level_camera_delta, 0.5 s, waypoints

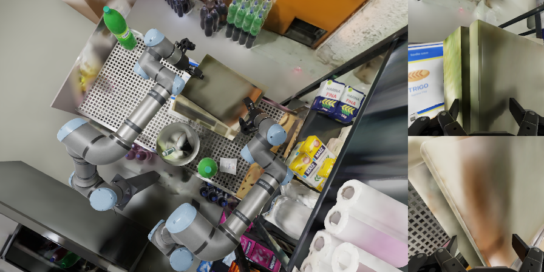R 213 1064 237, -21 81 55, -44 -58 68, 88. L -39 1065 399, 56 80 -22, 66 -59 -47, 82. Camera 1333, -1 100 8, 100 1 0

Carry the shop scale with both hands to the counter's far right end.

R503500499501499501500 L516501491499501499499
